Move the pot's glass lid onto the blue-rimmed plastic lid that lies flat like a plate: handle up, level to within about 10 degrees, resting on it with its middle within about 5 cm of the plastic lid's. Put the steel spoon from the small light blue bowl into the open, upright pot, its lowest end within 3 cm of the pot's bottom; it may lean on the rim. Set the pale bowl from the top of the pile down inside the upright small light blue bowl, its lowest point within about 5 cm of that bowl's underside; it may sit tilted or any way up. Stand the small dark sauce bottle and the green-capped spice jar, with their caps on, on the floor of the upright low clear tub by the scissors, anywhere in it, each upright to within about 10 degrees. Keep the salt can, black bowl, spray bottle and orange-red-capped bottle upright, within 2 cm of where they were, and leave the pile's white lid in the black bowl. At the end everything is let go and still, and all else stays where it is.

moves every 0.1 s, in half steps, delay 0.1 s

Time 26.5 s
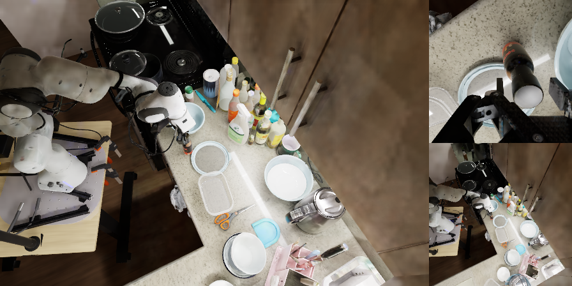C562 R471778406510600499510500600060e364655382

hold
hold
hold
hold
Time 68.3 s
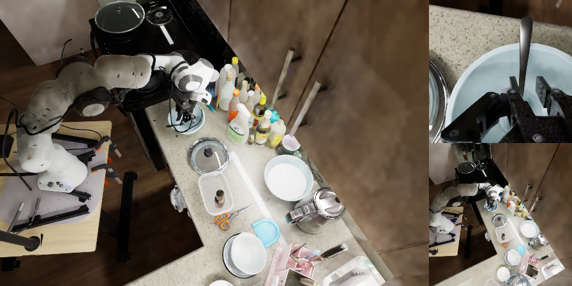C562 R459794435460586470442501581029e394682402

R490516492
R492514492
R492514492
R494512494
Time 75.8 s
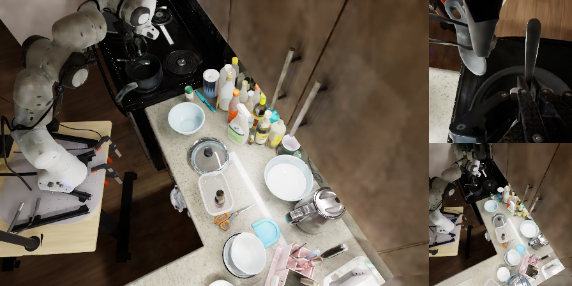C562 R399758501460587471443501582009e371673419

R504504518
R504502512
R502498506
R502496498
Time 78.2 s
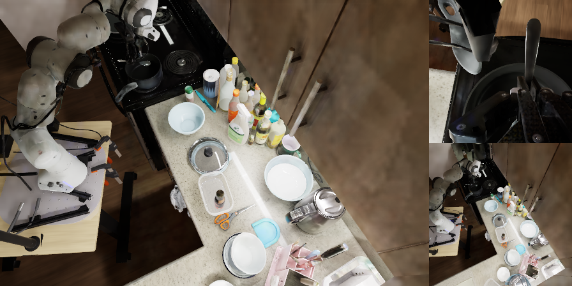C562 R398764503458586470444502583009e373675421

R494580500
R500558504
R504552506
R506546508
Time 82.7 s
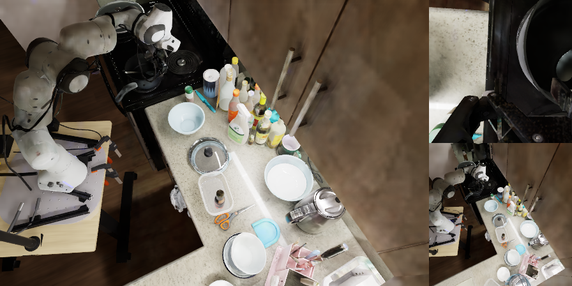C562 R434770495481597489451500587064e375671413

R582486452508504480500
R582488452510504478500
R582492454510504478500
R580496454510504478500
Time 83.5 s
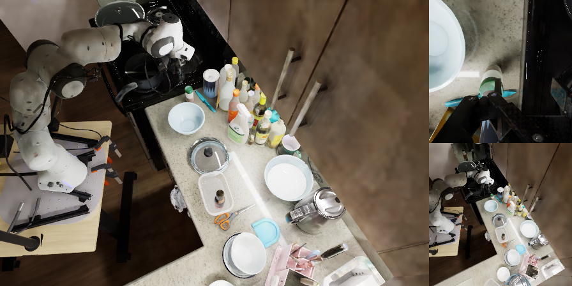C562 R458770486498600500457499590064e376669407

R530498476504500488500
R524496480502500490500
R522498478502500490500
R520498478502500490500
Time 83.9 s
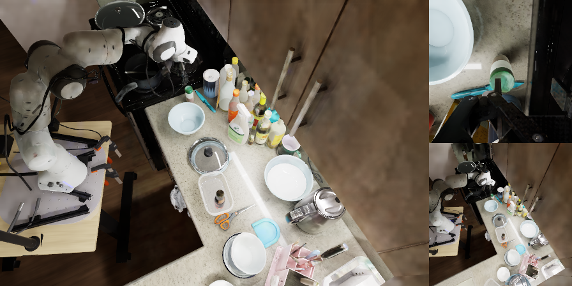C562 R463772484503600502458499591064e377669406

R518498480502500492500
R516498480502500492500
R516498480500500494500
R514498482500500494500
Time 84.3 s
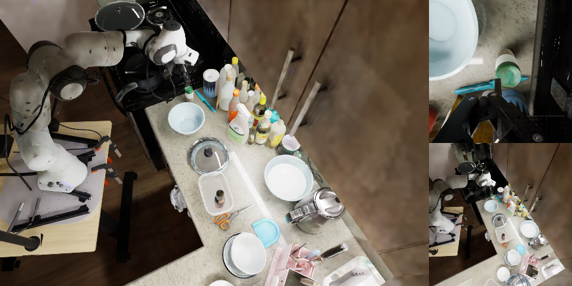C562 R466773483505600504458499591064e377669406

R514498482500500494500
R514498484502500494500
R510498486
R506496486
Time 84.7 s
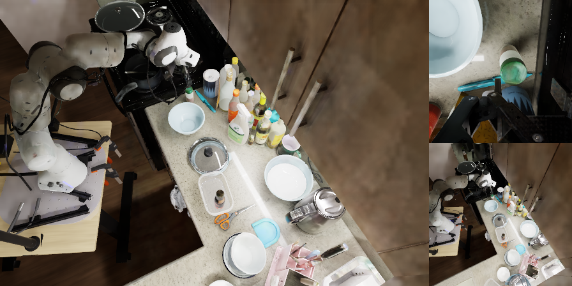C562 R468773482508600505459499591064e377669406

R502496488
R500494490
R500494490
R500494490
R498494492
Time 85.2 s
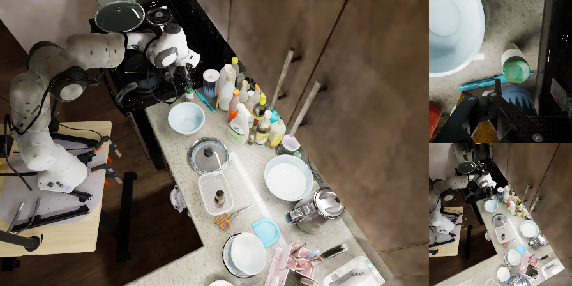C562 R469773481508600505459499591064e377669405

R496494494
R494496498
R496498502
hold
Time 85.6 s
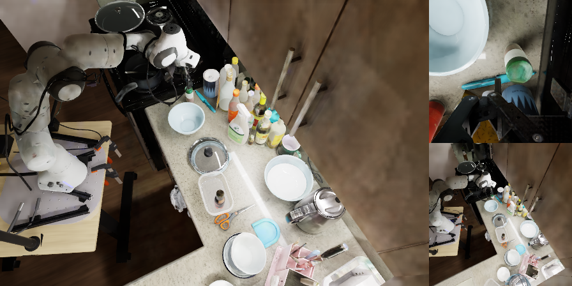C562 R469773480509600505459499591064e377668404

hold
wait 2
R504522502
R508542502498502498500
R508556502
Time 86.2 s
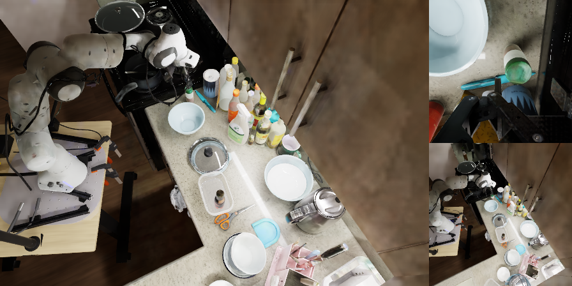C562 R468773480509599505458499591064e377668404

R512564504
R512552506
R512544506
R514538506
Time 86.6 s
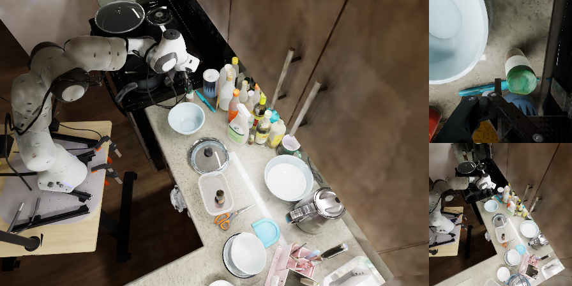C562 R468780480509599504458500591064e379670405

R514532504
R514530504
R514528504
R514528504
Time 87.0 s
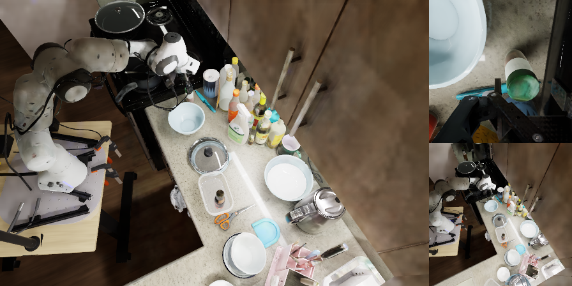C562 R469784480509599504458500591064e380671406

R514528502
R514528502
R514524502
R512518502
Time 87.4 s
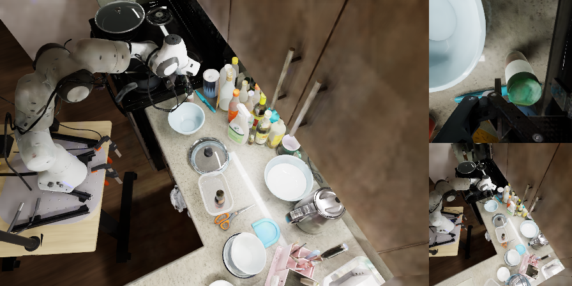C562 R469786481509599504458500591064e381672407

R512514502
R512510502
R512510502
R512510502
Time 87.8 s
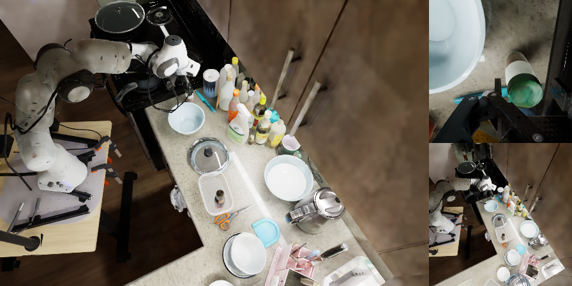C562 R469787481509599504458500591064e381672407

R512510504
R510506506
R508502508
R504500508
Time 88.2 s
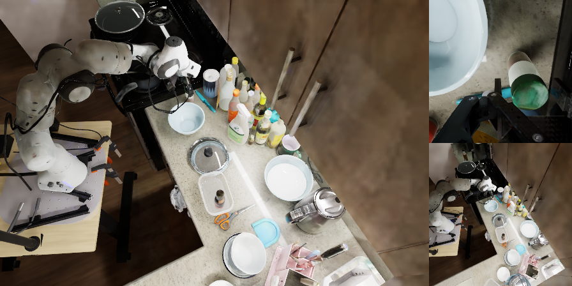C562 R470789480509599504459500591064e382673407

R502498506
hold
hold
R498498496
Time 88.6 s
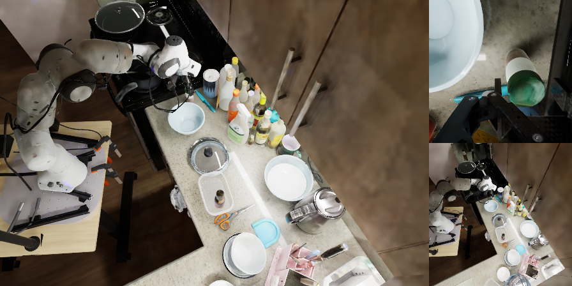C562 R471788481510599504459500591064e382674408

R498500496
R498500496
R496500496
R496500496
R496500496
R496500496
R496500496
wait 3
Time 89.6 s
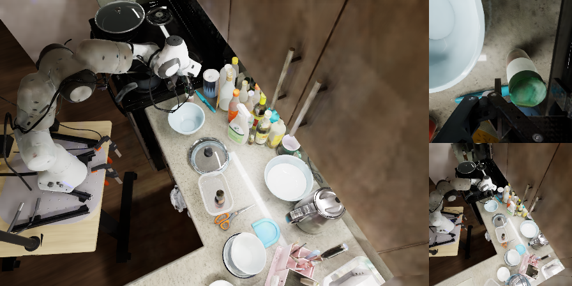C562 R471789481510599504459501591064e382674408

hold
R500498500500500500460
R500498500500500500460
R500496500500500500460
R500496500500500500460
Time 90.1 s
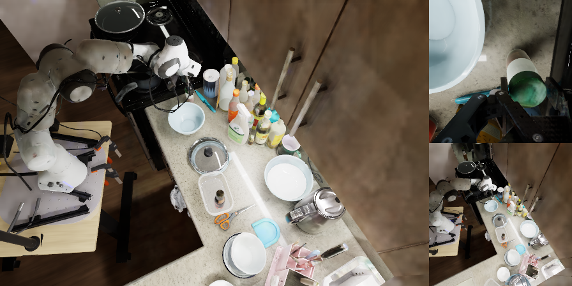C562 R471789481510599504459501591047e382674408

R500496500500500500460
R500496500500500500460
R500474500500500500460
R500452500
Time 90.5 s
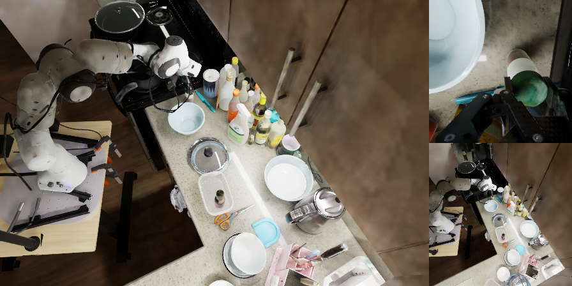C562 R471789481510599504459501591042e382674408

R500420500500504500490
R500392502502508500490
R498370498502516500490
R496360496504522500490
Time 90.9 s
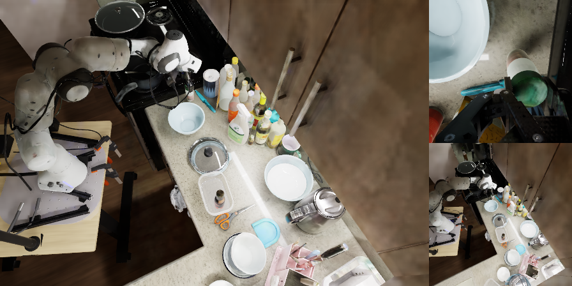C562 R472777480510599502462502592042e379670406

R500378476504526500490
R504400458504526502490
R510434438504526502490
R514458424506524502490
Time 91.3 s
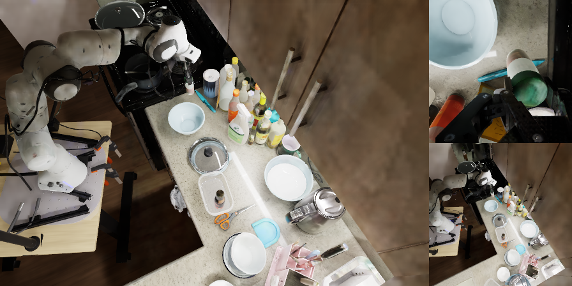C562 R473761475511599500473503596042e375666403

R514478418506520502490
R508490414506518504490
R506494414506518502490
R504496414506516502490
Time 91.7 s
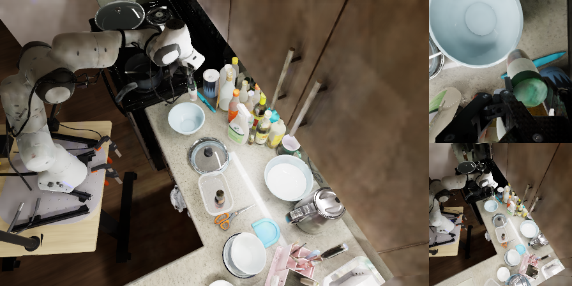C562 R478759461511599498482503598042e373663399

R504496416506516500490
R506496416508516500490
R508496418508514498490
R510498418508514498490
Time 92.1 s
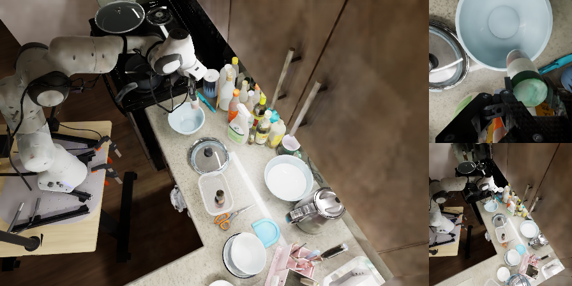C562 R480759447509600496491504600042e372661395

R512498420510514496490
R514498420510514496490
R516498420510514496490
R516498420510512496490
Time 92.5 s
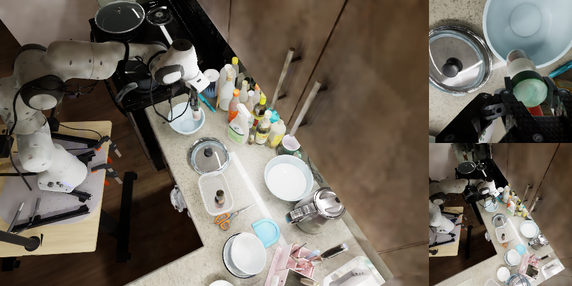C562 R483760433509600495500505600042e371660391

R518498422508512496490
R518498422508512496490
R518498424508514494490
R518498424510514494490
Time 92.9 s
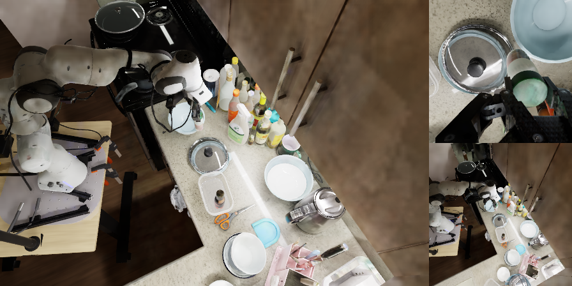C562 R486760419508600494507505600042e372660388

R520498424510512494490
R520498422510512494490
R520498422508512494490
R522498422508514494490
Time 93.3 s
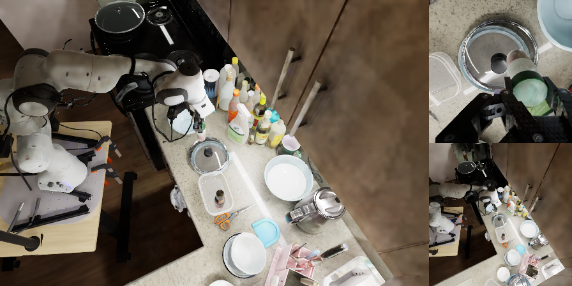C562 R489761405508600494515505599042e372659386

R522498424508514494490
R526500424508512494490
R528502424508512494490
R530506422508512494490
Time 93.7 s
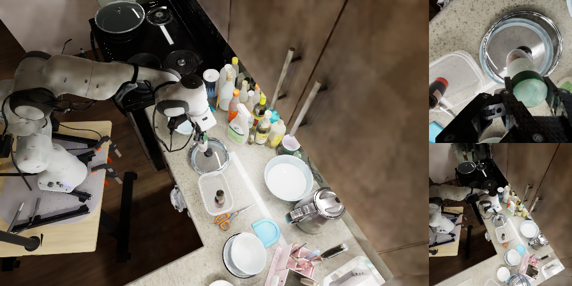C562 R491761392507600494523504597042e373660383

R534510422508512494490
R540512424506512494490
R544516424506512492490
R548516424506512492490
